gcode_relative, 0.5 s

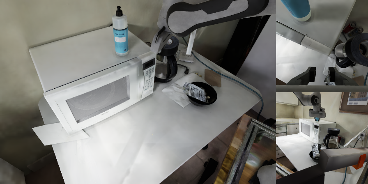R 656 74 355, 16 4 -99, 40 -92 3, 26. Camera 195 552 764, 54 -41 -73, -60 -80 0

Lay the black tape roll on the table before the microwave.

G91 G1 X50.2 Y-115.5 Z-5.6 A-2.4 B4.7 C23.9 S65.8
